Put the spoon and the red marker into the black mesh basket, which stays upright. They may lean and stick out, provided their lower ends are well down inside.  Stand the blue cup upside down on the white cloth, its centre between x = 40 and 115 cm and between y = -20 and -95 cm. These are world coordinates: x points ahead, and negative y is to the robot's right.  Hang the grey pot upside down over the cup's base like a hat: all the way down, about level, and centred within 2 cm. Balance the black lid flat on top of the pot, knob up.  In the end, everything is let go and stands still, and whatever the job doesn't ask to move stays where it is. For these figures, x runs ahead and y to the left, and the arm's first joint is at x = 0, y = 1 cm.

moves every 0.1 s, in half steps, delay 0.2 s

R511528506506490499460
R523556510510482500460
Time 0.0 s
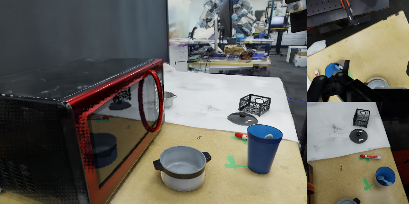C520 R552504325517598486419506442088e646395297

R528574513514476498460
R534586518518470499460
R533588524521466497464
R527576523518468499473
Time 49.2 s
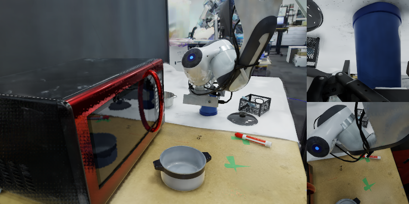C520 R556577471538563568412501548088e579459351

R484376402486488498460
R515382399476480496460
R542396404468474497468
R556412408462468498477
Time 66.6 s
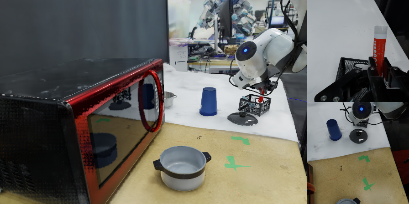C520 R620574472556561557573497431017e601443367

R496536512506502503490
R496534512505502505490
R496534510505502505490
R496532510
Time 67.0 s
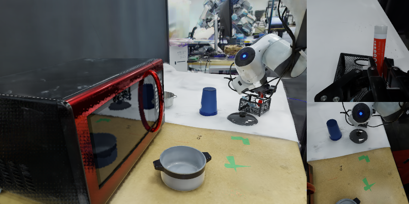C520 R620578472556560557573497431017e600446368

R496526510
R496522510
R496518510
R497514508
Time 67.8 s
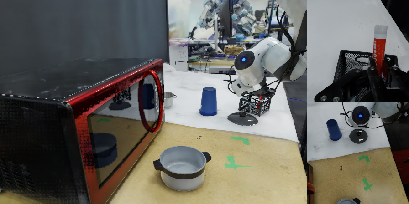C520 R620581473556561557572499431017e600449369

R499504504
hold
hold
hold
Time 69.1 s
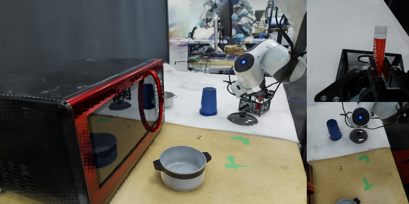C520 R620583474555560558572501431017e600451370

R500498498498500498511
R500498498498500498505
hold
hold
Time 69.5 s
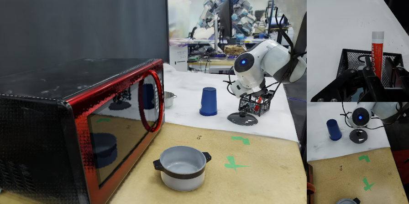C520 R619583474555560558572501431028e600451370

R502498498
R502498498
R502498498
R502498498
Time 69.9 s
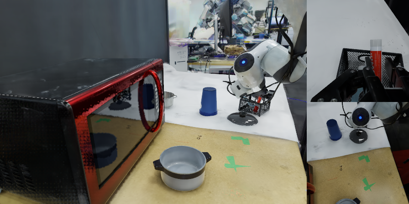C520 R619583474555560558572500431028e600451370

hold
R480462476
R455424452
R428402431496490499527
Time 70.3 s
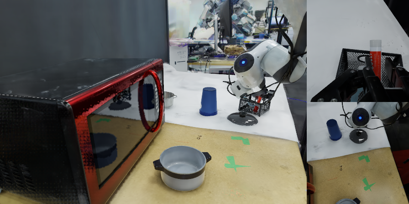C520 R619583474555560558572499431028e600449369

R411392414490478496527
R411414412485466493525
R418436419481458493516
R451464441485468493507
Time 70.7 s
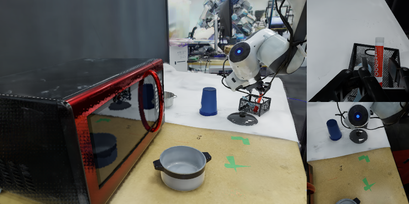C520 R608572468552561560577498436043e599440364

R454476450483466495500
R445482454481460495500
R455488466484466497500
R444484460484464497500
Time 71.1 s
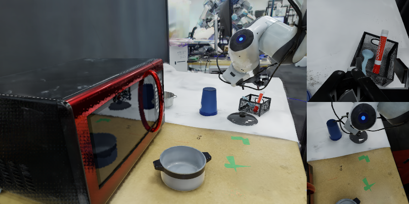C520 R598565460544563563586489451055e599430357

R434480457483458495500
R447486463486466498500
R442482458484462497500
R435482455483458495500
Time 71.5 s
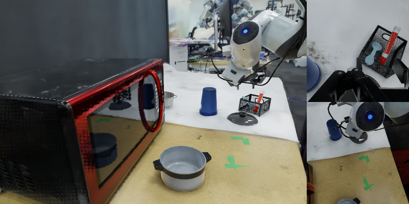C520 R589562455535567565593483467055e601426354

R449486463484466497500
R442482458484464497500
R435482455480458497500
R450486461484466497500
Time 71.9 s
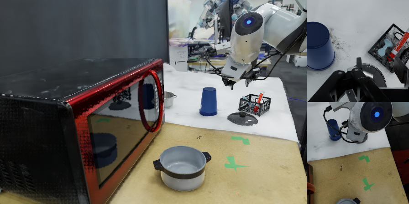C520 R580560451526571566596478485055e602423351

R444484458484462497500
R439484453481458495500
R452488460484466497500
R449488455482464497500
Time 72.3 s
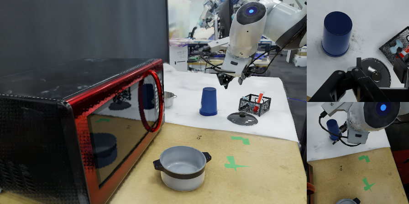C520 R571557446517575564597475504055e604420349

R444490446480460497500
R438494435478454496500
R437496427476452496500
R444502420476450498500
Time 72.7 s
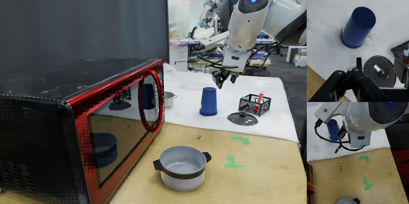C520 R562554441507579561592472526055e605418347

R449504416476448498500
R458510412478448498500
R463514407478448500500
R468520401480448501500
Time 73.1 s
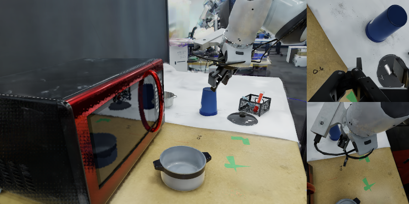C520 R552554430495584554581472551055e607416346

R472524398480448501500
R485518422486462502500
R487518421486462502500
R486520416486458502500
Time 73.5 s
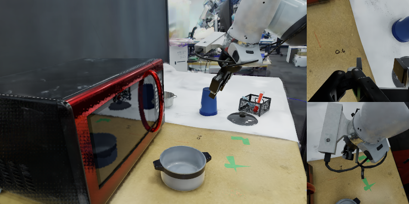C520 R546556418484588544565476572055e608415346

R489518431486466502500
R490522425486462502500
R487526417483458503500
R491524430485466504500
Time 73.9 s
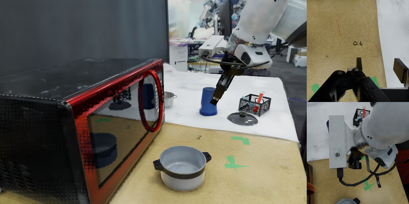C520 R543558409478590537552479583055e608415346

R488528425484464501500
R486534416480462501500e474526512
R487532429482468501500
R484536426482464499500e461530506
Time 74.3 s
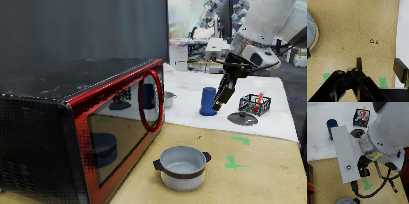C520 R541559398471592527533483593055e608415347

R479540421482462499500
R485536435484468499500
R485538433484466499500
R485534433484466499500e458536507
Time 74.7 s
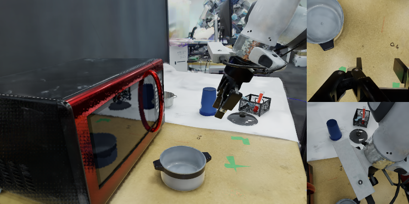C520 R538562387467593517515488598055e605417347

R487532433482466499500e458538507
R492528450486474500500
R493528458488478498500
R496526463488480498500
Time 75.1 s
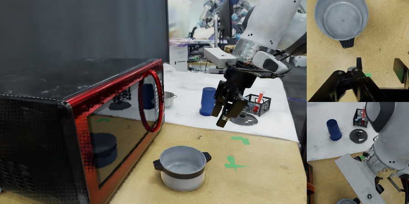C520 R535564378465594507499492600055e602420347

R496524461486480498500
R498524465488482498500
R499524469488484498500
R503524472488486496500
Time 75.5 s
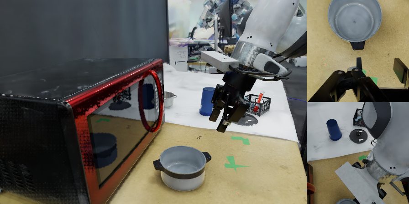C520 R534565374465594502490494599055e600422348

R503522470488486496500
R503522470488486496500e484528513
R504520476490490496500e487524516
R505518483490494496500
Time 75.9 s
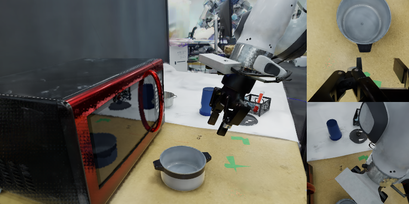C520 R533567371465594498483495599055e599423348

R508516491490500498500
R509518493490502496500
R511518494488504496500
R511518494490504496500
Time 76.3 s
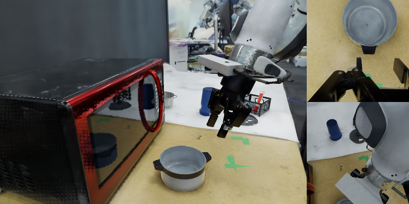C520 R532567369465594497479495598055e598424348

R509514493490502498500
R507510495492502499500
R505504497
hold
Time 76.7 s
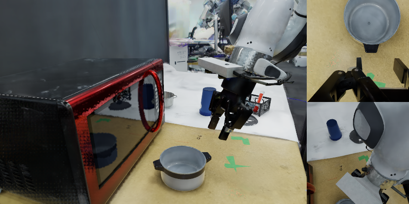C520 R533569368466594494479498598055e597425349

hold
R498496500
hold
hold
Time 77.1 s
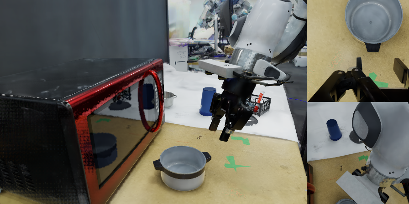C520 R533569368466594492480501598055e597427351

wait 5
R490524496
R481546495
R474562496
R476558498
R475560502
R477554506
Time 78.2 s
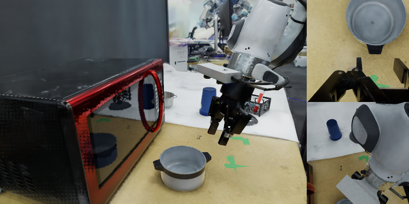C520 R532573367467594493479501598055e596429351

R478550511
R478544509
R480540509
R482536509
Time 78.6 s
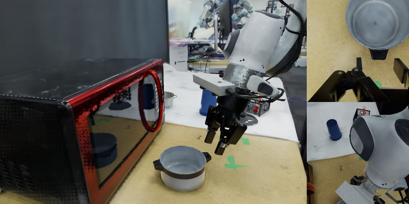C520 R530579366468594492480501598055e594433353

R483534507
R485534508
R485534508
R487528508
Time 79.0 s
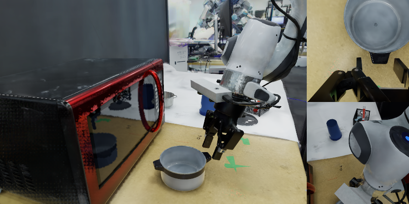C520 R528582366467594492480501598055e593436355

R488522508
R490518509
R492514509
R492514509
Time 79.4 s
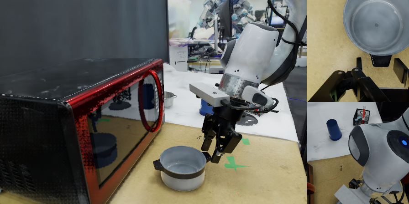C520 R528584366467594492480501598055e592438356

R497512508
R499510504
R500506502
hold
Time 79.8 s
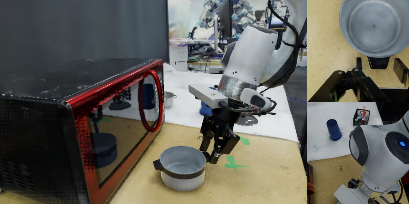C520 R527585367466594493481501598055e593439357

hold
R498496500
hold
hold
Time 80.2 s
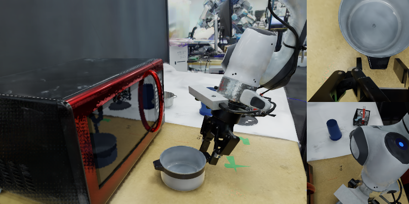C520 R527586367466594493480501598055e593440358

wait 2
R500498498500498498460
R500498498500498498460
R500498498500498500460e495498493
R501496496500500500460e498498498
